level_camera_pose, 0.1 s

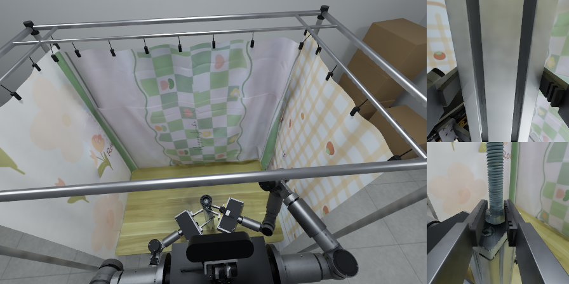R -57 966 347, -91 12 41, 41 1 91, 18. L -44 1072 351, 83 1 56, -56 1 83, 61. Camera 1294, -2 79 62, 100 2 0
R486742337409512541541501591018 L489768338583501556444501583061

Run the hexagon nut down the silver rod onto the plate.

R486741337409512541541500591015 L489768338583501556444501583020
